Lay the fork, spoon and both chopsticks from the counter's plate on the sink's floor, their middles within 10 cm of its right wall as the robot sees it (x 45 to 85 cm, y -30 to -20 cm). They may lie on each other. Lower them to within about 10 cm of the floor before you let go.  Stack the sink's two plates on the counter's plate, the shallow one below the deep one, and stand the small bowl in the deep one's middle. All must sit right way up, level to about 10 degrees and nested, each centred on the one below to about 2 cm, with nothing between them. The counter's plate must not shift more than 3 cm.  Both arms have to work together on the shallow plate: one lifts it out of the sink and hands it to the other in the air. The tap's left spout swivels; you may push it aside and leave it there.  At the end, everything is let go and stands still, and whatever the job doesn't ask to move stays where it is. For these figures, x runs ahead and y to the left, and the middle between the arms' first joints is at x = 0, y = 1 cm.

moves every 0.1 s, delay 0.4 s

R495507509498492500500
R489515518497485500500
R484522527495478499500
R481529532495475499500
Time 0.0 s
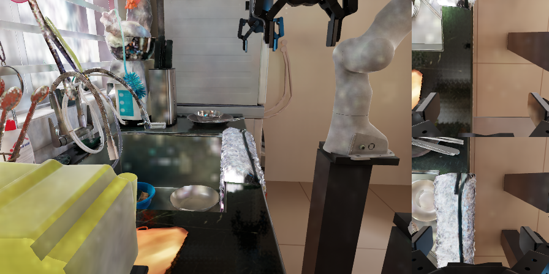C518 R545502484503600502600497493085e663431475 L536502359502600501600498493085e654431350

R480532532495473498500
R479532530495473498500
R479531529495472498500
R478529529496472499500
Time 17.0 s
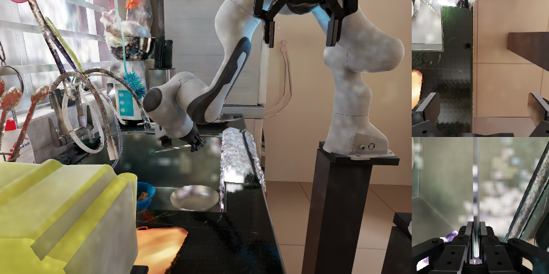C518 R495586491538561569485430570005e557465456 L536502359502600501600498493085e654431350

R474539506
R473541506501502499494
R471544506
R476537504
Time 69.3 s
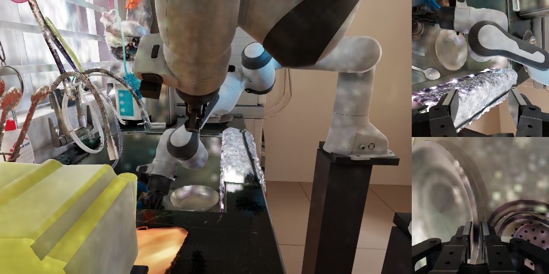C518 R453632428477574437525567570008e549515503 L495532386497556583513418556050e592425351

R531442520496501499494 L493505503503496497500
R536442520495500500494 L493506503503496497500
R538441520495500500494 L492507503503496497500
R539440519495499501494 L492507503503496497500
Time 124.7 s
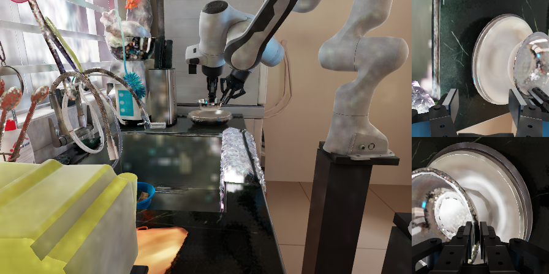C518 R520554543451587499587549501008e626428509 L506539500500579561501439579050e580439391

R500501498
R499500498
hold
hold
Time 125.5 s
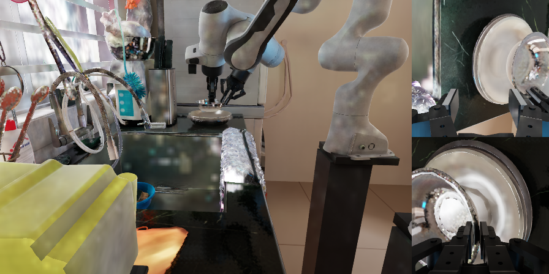C518 R520554542450587499587550500008e626428510 L506539500500579561501439579050e580439390

hold
R501508500
R501515499
R501519498
R500515497
R499512498
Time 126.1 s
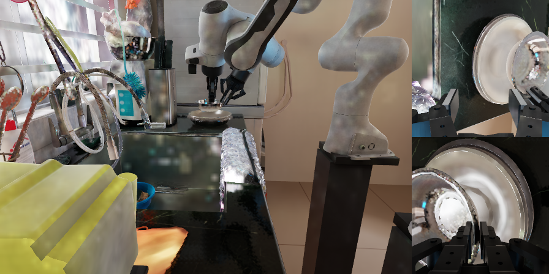C518 R520554542450587499587550499008e625428511 L506539500500579561501439579050e580439390

R499510499
R499510500
R499507501
R499507501
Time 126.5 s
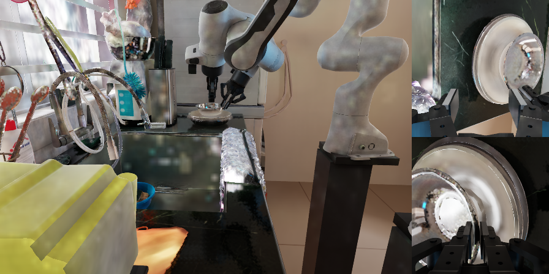C518 R520559541451587499587549498008e623430514 L506539500500579561501439579050e580439390

R499507501
R499507501
R498506500
R498503501
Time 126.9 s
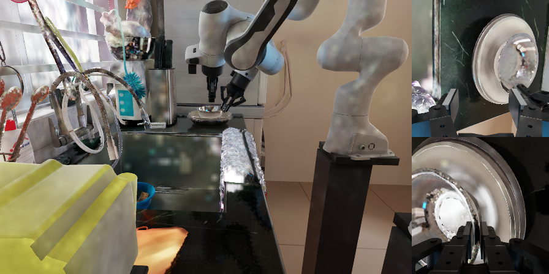C518 R520562541451587499587549498008e621431516 L506539500500579561501439579050e580439390

R498501501
R498500501500498500514
R499500502500498500508
R499500502500498500508
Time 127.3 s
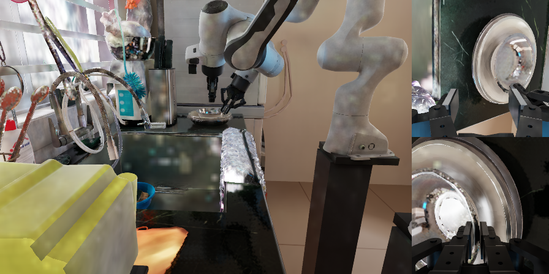C518 R520564541450587499587550498008e620432518 L506539500500579561501439579050e580439390

R499500502
R498499501
R498499501
R498499501
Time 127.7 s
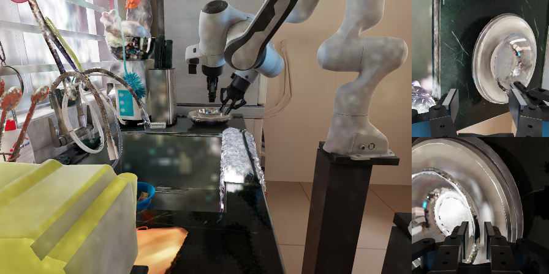C518 R520564541450587499587550499016e620432518 L506539500500579561501439579050e580439390

hold
hold
hold
hold
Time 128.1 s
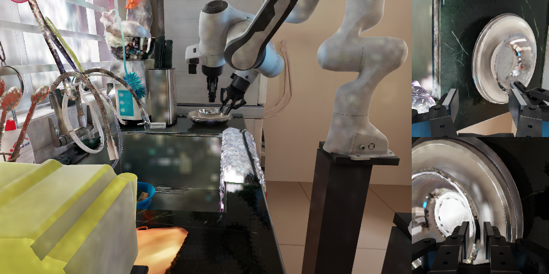C518 R520564541450587499587550500016e620432519 L506539500500579561501439579050e580439390

hold
hold
hold
hold
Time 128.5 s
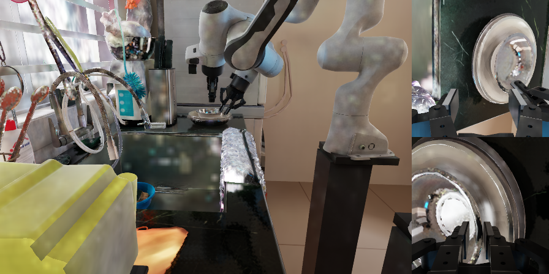C518 R520564541450587498587550500016e620433519 L506539500500579561501439579050e580439390

R506491500
R511481501
R518470501501500500534
R527464503501500499534
R537459502502501498531
R543456501502501497522
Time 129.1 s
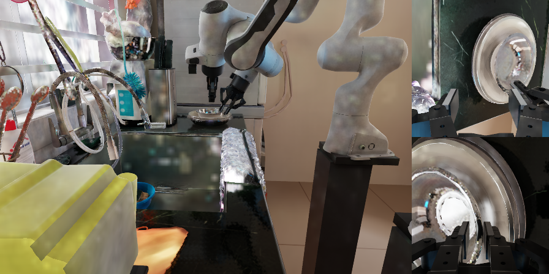C518 R519562541450586497586550500016e623432517 L506539500500579561501439579050e580439390

R536469499502501496513e547491456
R528481497501502497505e533495469
R518492496501502498500
R511500493
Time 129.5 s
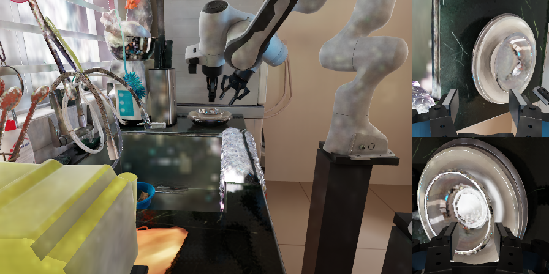C518 R524549542448585497585552501045e634428509 L506539500500579561501439579050e580439390

R508504492
R507505493
R507504495
R506503497
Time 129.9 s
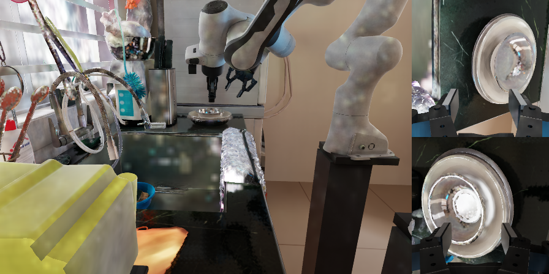C518 R529543543449586498586551501050e642426501 L506539500500579561501439579050e580439390

R504502499
hold
hold
hold
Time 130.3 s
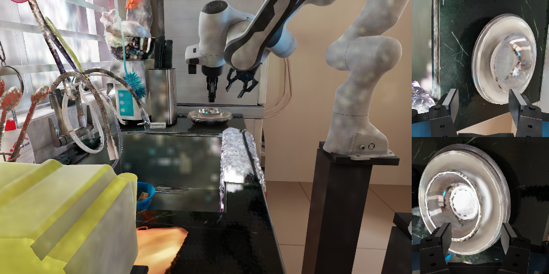C518 R531544542450587498587550501050e642426500 L506539500500579561501439579050e580439390

hold
hold
hold
hold
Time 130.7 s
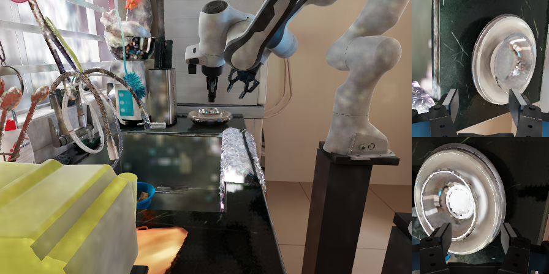C518 R531545542451587498587549500050e643426500 L506539500500579561501439579050e580439390

hold
hold
hold
hold
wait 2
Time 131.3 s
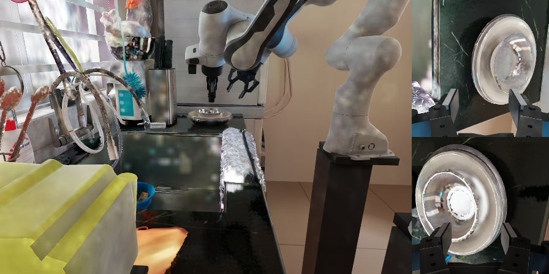C518 R531545542450587499587550500050e643426500 L506539500500579561501439579050e580439390

hold
hold
hold
hold
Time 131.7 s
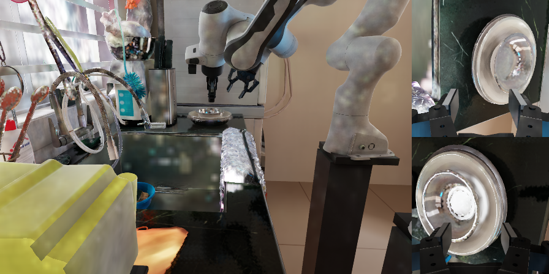C518 R531545542450587499587550500050e643426500 L506539500500579561501439579050e580439390

hold
hold
hold
hold
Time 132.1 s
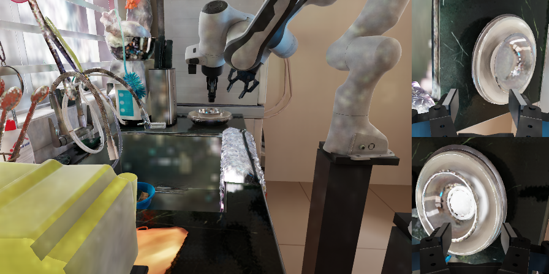C518 R531545542450587499587550500050e643426500 L506539500500579561501439579050e580439390

done
